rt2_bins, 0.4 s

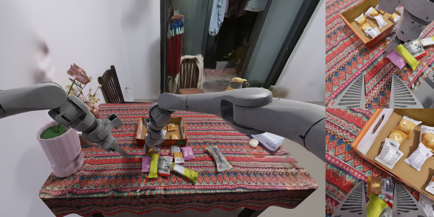R 558 80 26, 22 13 -97, 52 -85 0, 80. L 466 225 131, 27 -23 -94, -65 -76 0, 70. Base. Camera 49 23 677, 82 -1 -57, 0 -100 0

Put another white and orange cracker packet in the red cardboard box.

0 128 128 124 128 129 128 86 128 128 128 128 128 128 103 128 128 128
